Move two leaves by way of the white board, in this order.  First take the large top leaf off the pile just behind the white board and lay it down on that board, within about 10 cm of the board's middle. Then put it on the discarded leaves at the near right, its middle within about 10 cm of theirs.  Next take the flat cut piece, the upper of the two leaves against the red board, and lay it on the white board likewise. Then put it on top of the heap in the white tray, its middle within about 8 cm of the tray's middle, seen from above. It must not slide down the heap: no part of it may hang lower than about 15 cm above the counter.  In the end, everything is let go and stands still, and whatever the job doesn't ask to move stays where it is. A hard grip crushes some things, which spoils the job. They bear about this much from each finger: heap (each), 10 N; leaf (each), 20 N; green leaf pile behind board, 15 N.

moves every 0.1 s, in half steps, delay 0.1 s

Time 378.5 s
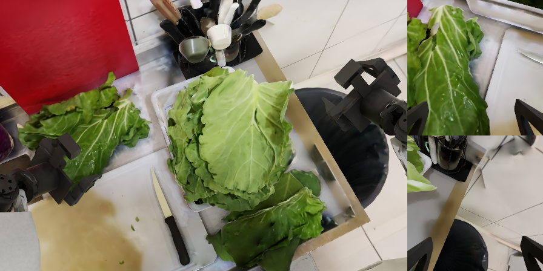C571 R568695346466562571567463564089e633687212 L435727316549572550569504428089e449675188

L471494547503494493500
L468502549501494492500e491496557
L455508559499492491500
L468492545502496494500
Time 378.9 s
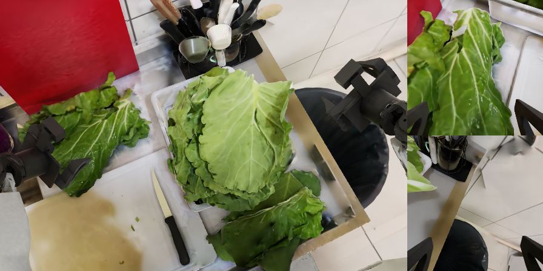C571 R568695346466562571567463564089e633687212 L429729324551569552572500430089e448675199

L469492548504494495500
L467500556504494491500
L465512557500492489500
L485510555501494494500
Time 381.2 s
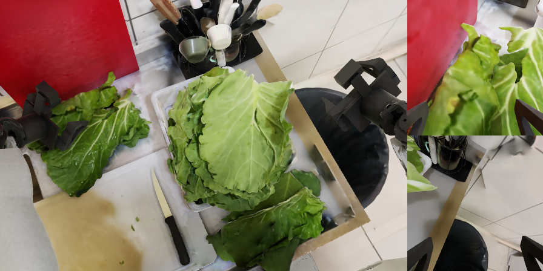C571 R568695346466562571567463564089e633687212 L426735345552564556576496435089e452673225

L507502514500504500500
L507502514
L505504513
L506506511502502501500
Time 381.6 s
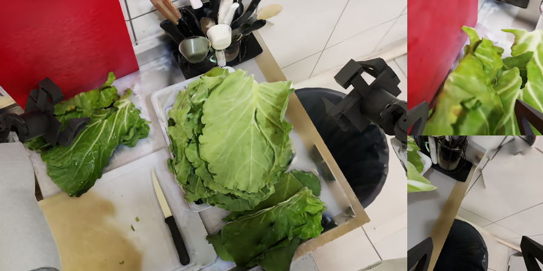C571 R568695346466562571567463564089e633687212 L427736348553564556574496433089e452672228

L509508510
L508508508
L509508508
L509508508
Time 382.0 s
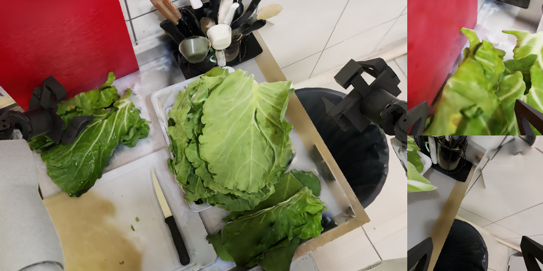C571 R568695346466562571567463564089e633687212 L428738350554564556574497433089e453672230

L508506508
L508508508
L508510508
L508508506
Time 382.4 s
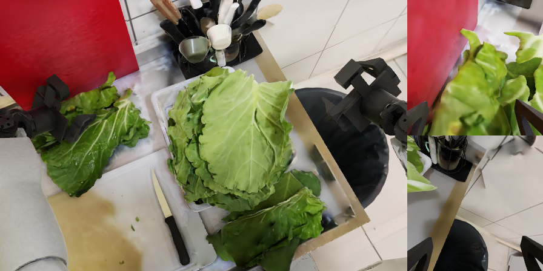C571 R568695346466562571567463564089e633687212 L429739351553564556574497433089e453672232

L503504497498514499495
L498502488500524500495
L492502492497516501494
L491498501499504502494
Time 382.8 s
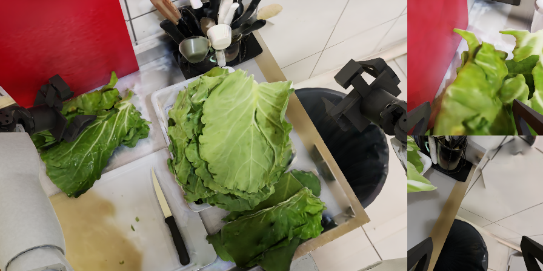C571 R568695346466562571567463564089e633687212 L429739351559563550566498425083e453670236

L501502498500500500494
L502504494500500500494
L502504494
L500504496
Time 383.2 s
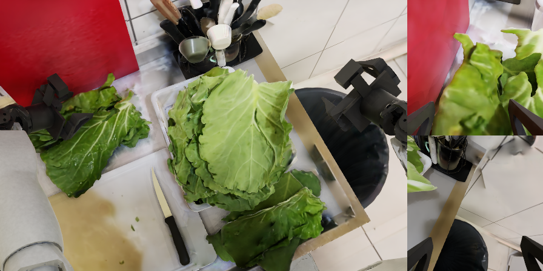C571 R568695346466562571567463564089e633687212 L429739351559564550566498425074e452669237

L500504496
hold
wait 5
L500500500500500500515
L500500500500500500515
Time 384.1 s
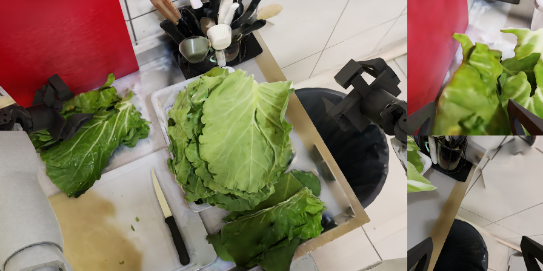C571 R568695346466562571567463564089e633687212 L430739351559563550566497425080e452669237

L499500502500500500509
L498498504
L498496504
hold
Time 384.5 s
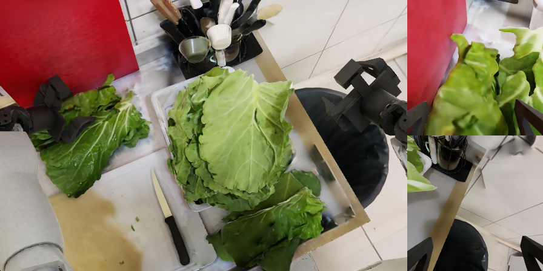C571 R568695346466562571567463564089e633687212 L430739350559563550566497425089e452669236

L493492495
L487484490
L474474480
L463466474
L465468474
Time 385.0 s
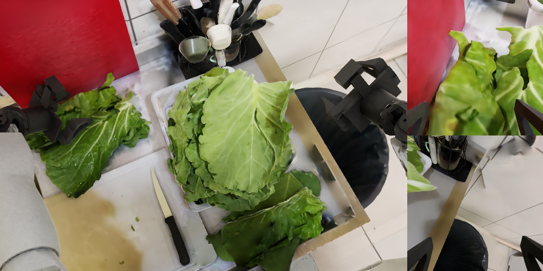C571 R568695346466562571567463564089e633687212 L427736347559564549565497424089e450669234

L472474479
L492490494
L505502504
L511506509
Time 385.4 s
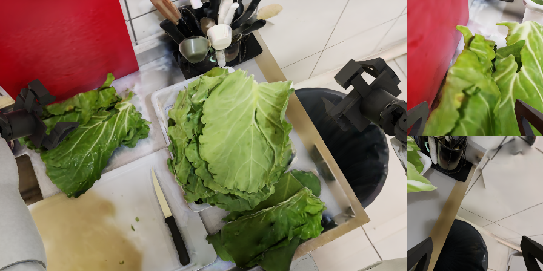C571 R568695346466562571567463564089e633687212 L422733345559564549566497425089e448669231

L515508511
L513506510
L505500509
L501496507
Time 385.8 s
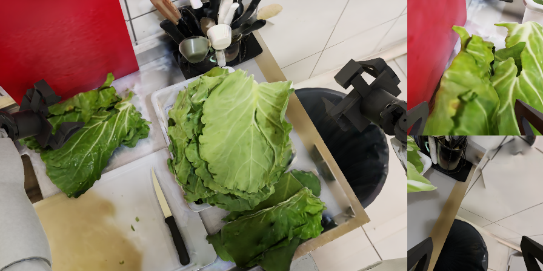C571 R568695346466562571567463564089e633687212 L425735345559564549566496425089e449669231

L500496504
L501498503
L501498503
L501498503
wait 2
L504502506500494500500
L506506511501490498500
L509508508499490497500
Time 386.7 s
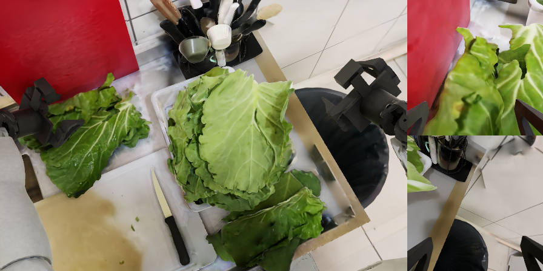C571 R568695346466562571567463564089e633687212 L424735347557564552569498427089e450670232

L511510505499492497500
L511510505499492497500
L507508505501492498500
L508508506
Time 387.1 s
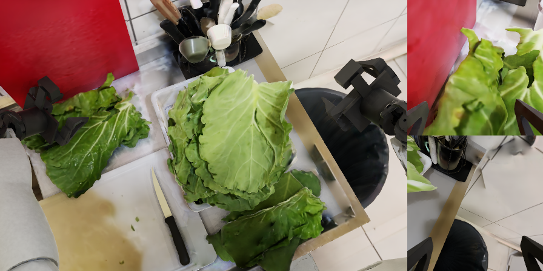C571 R568695346466562571567463564089e633687212 L426737349555564555573497431089e452671231

L510510507
L508508508
L508508508
L508508508
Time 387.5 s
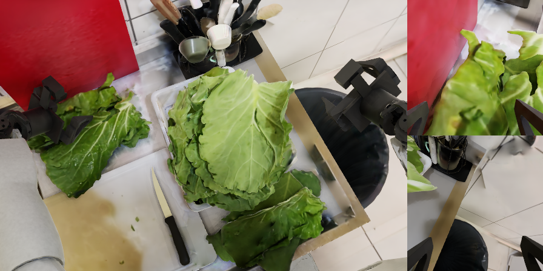C571 R568695346466562571567463564089e633687212 L428738350555563555573496432089e453672232

L506506507
L508508506
L508510506
L504508506
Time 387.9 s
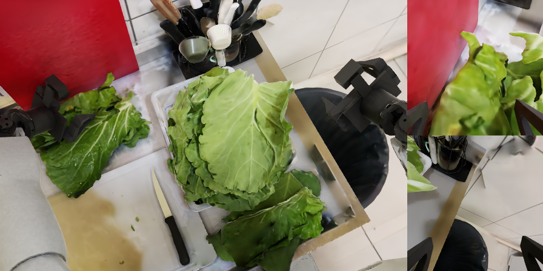C571 R568695346466562571567463564089e633687212 L429739351554563556573496432089e453671234

L502504496500512500495
L497502488499522502495
L493500491497516501494
L493500497497504501494
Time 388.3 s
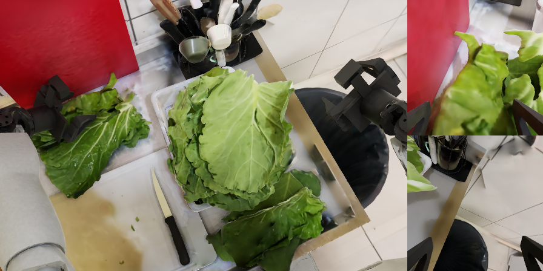C571 R568695346466562571567463564089e633687212 L429739351560563550566497425083e453669237

L496500500500500500494
L498504495500500500494
L498504495
L499502497
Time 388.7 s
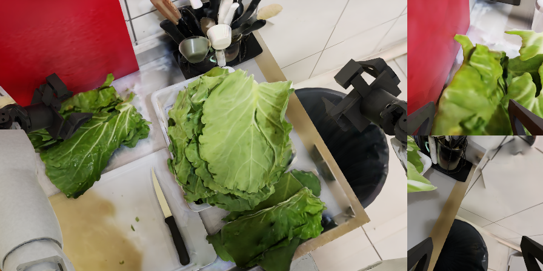C571 R568695346466562571567463564089e633687212 L429739351560563550566497425074e452668239

L500504496
hold
hold
hold
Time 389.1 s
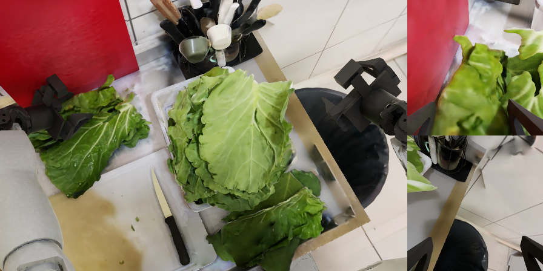C571 R568695346466562571567463564089e633687212 L429740351560563550566497425074e453668238

hold
hold
hold
L500500500500500500516
L500500500500500500516
